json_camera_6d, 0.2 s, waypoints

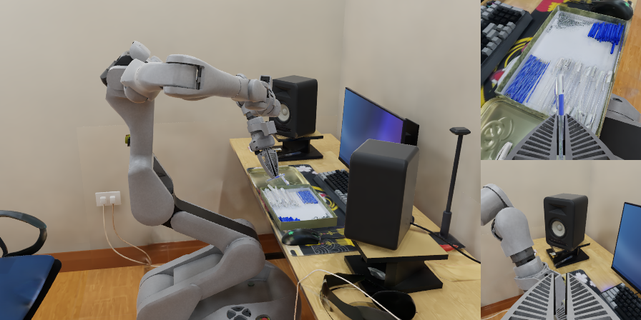R 114 -177 1870, 19 7 98, 98 7 -20, 14. L 134 59 1998, 32 94 -13, -83 21 -52, 7. Camera 819, 0 -94 -34
{"right": {"position": [0.114, -0.177, 1.870], "rotation": [0.083, -0.995, 0.056, 0.978, 0.070, -0.198], "gripper": 0.014}, "left": {"position": [0.134, 0.059, 1.998], "rotation": [0.459, -0.270, -0.846, -0.829, 0.211, -0.518], "gripper": 0.007}}

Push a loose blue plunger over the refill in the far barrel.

{"right": {"position": [0.114, -0.177, 1.870], "rotation": [0.082, -0.995, 0.056, 0.978, 0.070, -0.197], "gripper": 0.016}, "left": {"position": [0.140, 0.048, 2.026], "rotation": [0.415, -0.137, -0.900, -0.877, 0.205, -0.435], "gripper": 0.001}}
